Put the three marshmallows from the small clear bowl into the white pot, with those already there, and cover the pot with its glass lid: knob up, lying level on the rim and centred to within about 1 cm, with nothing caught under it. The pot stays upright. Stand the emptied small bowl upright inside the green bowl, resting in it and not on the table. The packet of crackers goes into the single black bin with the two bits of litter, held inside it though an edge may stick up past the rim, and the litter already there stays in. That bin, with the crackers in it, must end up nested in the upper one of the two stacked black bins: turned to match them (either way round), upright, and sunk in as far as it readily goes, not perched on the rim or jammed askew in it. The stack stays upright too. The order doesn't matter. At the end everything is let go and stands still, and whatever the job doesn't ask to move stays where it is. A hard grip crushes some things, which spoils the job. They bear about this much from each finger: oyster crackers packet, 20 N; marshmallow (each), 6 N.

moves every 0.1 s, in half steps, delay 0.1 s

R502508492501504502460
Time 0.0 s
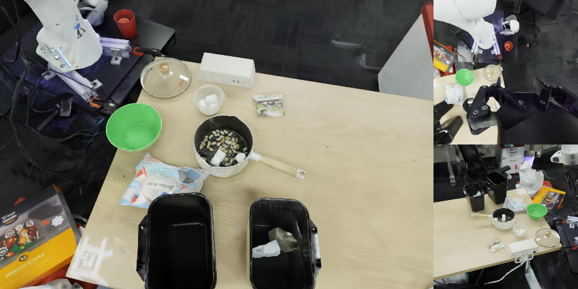C563 R465582445479597515542495590088e362522442

R504516482504506503460
R508536461507516505460
R516552441508524507463
R523576417515534510472
R527594400517540514482
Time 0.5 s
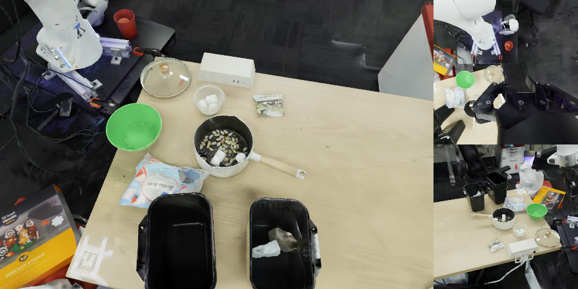C563 R465587439478596518548494587050e363522441

R531610387520546516492
R535618380523550517500
R536622380523552517500
R538622379526554518500
R541620379524554519500
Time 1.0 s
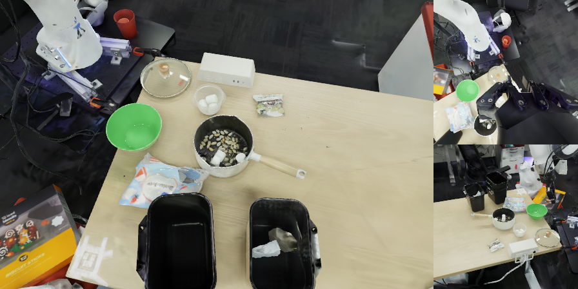C563 R469607417478591535571491569037e377519436

R543620378524554519500
R544618377524554519500
R549616373524554519500
R551616369522554520500
R552618366522554520500
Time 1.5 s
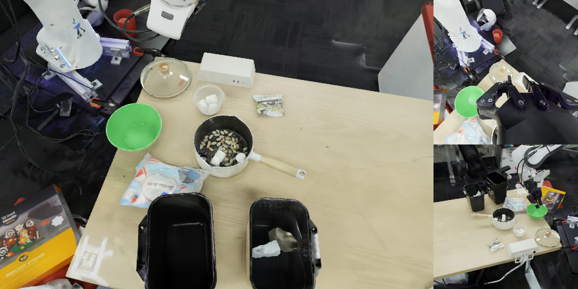C563 R473629395484583554591491541037e397520421

R552620375521550518500
R549622386521546518500
R546620409518538515500
R540618428514530513500
R534604454509520509500
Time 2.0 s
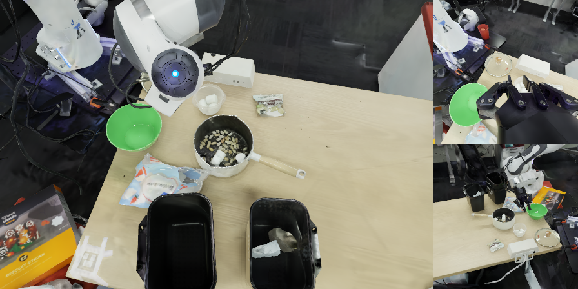C563 R478651375494574567599496513037e417530403

R528588473506514506500
R524562485503508505500
R518542492501506502500
R517522493
R518508495
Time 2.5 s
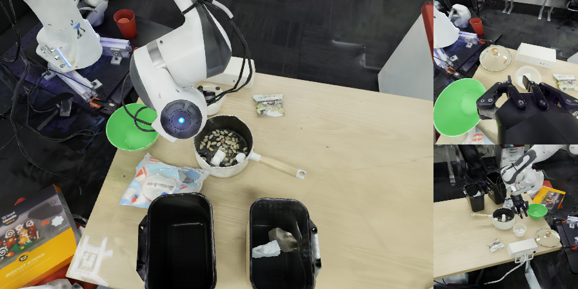C563 R480666372495572569600500506037e425538394

R515502494
R515500494
R515500494
R513500495
R511502496
R508502498
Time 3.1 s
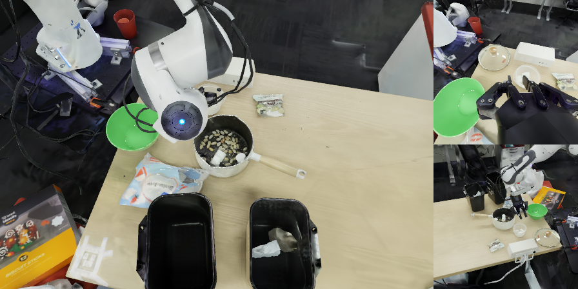C563 R481667371497572569600499506037e426539394

R504502500
hold
hold
hold
hold
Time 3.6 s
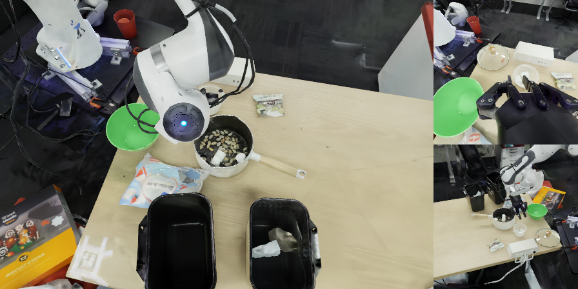C563 R482667371497572569600499505037e427539394

hold
R499504507
R501510513
R502524524
R500540534
R499554539
R495560541
R493556533
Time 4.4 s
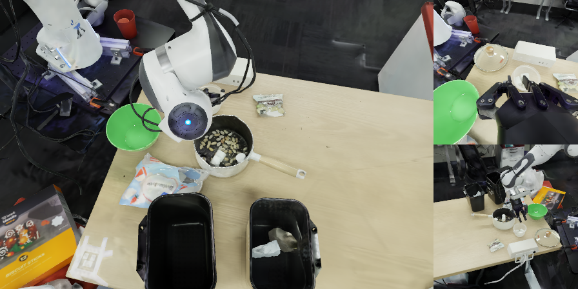C563 R484672375497572570600500505037e428541394

R492548527
R492534518
R491522512
R490512508
R491506505
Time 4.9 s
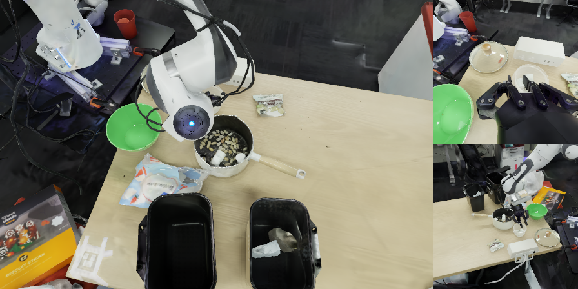C563 R484679379496572570600502504037e431543393

R491504505500496496462
R491504505500496496462
R493502504500498496465
R495502503499498498475
R496498502499498498485
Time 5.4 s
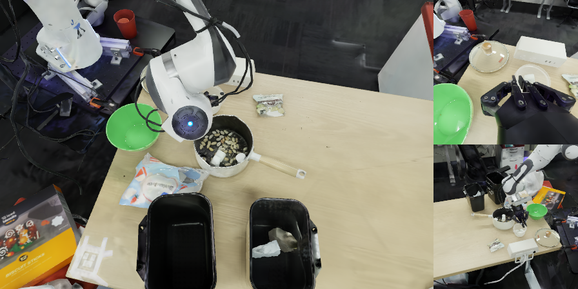C563 R483680379497572570600500505012e431543393

R496498500500500500491
R496498502498500501491
R496498502498500501491
R496498502
R496496500
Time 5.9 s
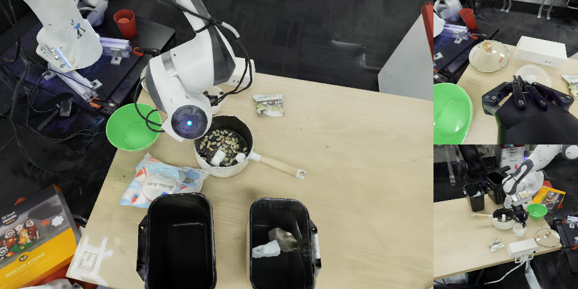C563 R483680380497572569600499505009e431543393

R497498499
hold
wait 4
R501490497
R501482497
R500462500
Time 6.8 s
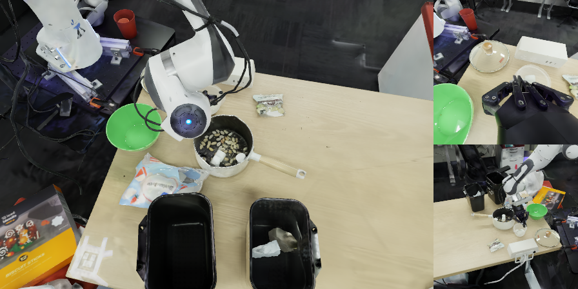C563 R483680380497572569600499505008e431542394

R500444500
R498418501
R495400498500498504491
R495394482493492508491
R496396468488488511491
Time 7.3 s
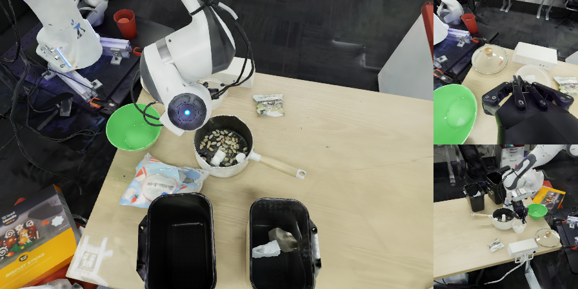C563 R484670378498573568600498506008e427538396

R503412443481482515491
R509426422474476519491
R516448396467470523491
R520462379462466526491
R525474367458464528491
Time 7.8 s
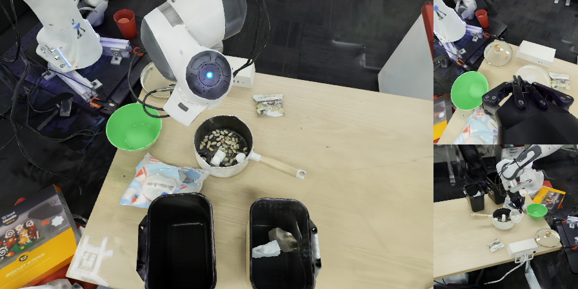C563 R484656368486581556599505517008e423534401

R528482359455464530491
R530488356456464531491
R531488353456464531491
R530488356456464531491
R530488360456466529491
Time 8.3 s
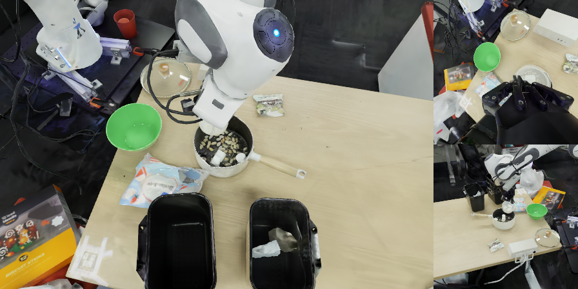C563 R488650342464591521589527536008e431539401

R527490378462472526491
R524490393467476523491
R520494416476482518491
R515498432481488515491
R513502454488492511491
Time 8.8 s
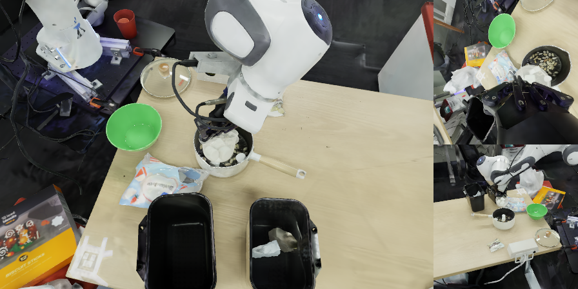C563 R491647325452588495579545543008e437544400

R509504467493496508491
R506504478497498506491
R506504481497498506491
R502504483498498505491
R503504485498498505491
